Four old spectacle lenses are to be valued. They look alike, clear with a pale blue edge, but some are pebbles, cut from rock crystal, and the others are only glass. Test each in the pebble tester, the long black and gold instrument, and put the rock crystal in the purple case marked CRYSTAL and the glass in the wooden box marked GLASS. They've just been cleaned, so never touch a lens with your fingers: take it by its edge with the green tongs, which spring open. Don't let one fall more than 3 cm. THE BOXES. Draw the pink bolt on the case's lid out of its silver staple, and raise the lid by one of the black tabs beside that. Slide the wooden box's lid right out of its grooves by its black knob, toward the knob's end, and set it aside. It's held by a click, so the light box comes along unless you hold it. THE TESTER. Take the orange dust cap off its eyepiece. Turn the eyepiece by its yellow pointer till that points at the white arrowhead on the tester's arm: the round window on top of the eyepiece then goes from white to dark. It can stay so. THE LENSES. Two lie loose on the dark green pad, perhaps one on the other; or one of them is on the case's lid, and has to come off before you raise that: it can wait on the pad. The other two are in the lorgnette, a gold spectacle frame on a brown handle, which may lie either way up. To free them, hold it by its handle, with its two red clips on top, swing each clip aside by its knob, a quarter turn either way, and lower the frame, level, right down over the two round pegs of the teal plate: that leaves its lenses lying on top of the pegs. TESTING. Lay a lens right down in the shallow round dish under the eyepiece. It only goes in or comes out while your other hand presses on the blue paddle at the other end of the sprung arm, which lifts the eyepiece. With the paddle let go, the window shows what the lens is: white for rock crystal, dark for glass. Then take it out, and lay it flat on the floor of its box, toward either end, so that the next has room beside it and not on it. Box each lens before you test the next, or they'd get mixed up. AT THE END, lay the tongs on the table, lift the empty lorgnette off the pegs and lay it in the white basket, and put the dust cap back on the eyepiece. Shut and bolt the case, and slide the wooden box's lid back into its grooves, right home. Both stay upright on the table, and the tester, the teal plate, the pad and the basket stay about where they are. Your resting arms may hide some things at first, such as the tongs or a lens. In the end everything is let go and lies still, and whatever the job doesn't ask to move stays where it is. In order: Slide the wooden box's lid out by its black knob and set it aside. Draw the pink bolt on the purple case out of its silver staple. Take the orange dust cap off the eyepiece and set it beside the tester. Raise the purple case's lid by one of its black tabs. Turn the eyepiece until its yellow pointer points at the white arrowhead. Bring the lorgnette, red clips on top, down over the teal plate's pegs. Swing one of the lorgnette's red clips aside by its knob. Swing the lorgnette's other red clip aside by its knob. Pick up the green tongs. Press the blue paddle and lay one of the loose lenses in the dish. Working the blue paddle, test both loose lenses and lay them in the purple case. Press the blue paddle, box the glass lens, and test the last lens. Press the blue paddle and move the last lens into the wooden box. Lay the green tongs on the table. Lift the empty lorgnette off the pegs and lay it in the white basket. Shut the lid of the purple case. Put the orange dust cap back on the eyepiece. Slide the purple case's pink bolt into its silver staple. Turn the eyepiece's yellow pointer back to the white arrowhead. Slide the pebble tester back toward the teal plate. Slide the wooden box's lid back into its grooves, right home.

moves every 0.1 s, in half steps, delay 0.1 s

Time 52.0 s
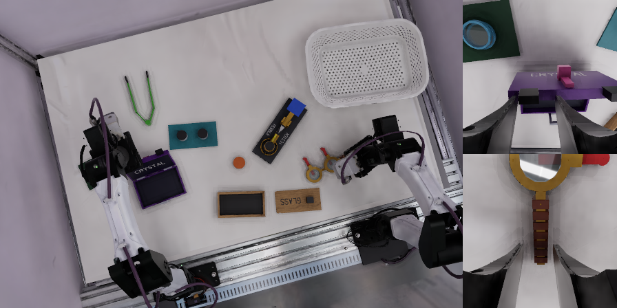C586 R593827277460592498451481585027 L432802265494597524593496537040

R498508506 L483444493514500515500
R499506502 L484436497516500515500
R501508498497500497472 L485438500516500515500
R501508498497500497472 L483442501516500515500
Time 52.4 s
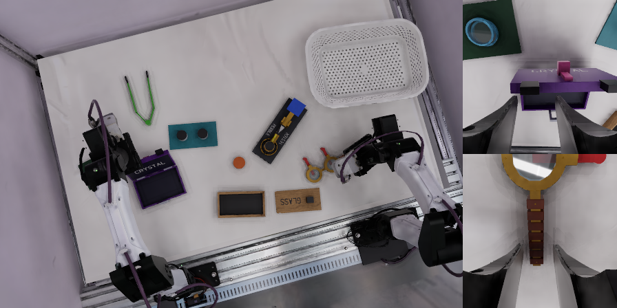C586 R593827278460592499451479585022 L432799265493596527593497538040

R501506498497500497483 L484452504515500513500
R501506498499500498486 L484456504513500512500
R501506498499500498486 L484460504513500512500
R502506499499500498486 L484462504511500512500
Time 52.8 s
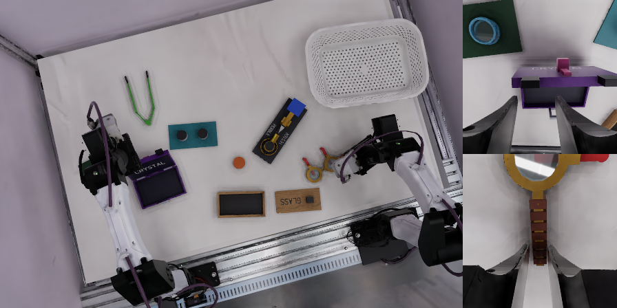C586 R593827278460592499451479585015 L432797264492596528593497538040

R500498500501500498490 L484462505511500512500
R499494504502500499490 L484462505511502512500
R498488506504500499490 L484464505511500512500
R500482508508500500490 L486472504510502509500
R497476510510500501490 L491486503505502506500
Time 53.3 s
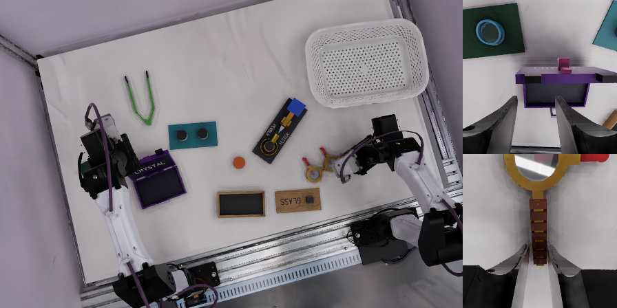C586 R593827278460592499451479585015 L431793264488594532593499538040

R496472511512500502490 L493500504
R497474510510500501490 L494506506
R498480508508500500490 L496508505
R498486506 L498508506
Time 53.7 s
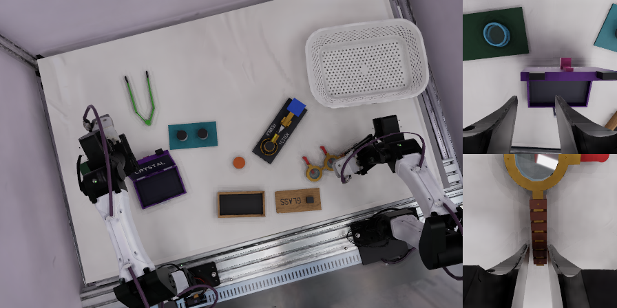C586 R593826279459591502451477584015 L430791264487593533593500537040

R499486504 L501510504
R499486504 L501510502
R499486504 L501510502
R499488504 L502510501
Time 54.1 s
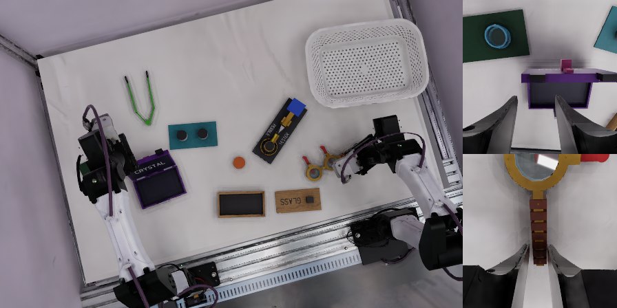C586 R593825279459591503451476584015 L430792265487593534593500537040

R499492502 L502508501
R501496502
hold
hold
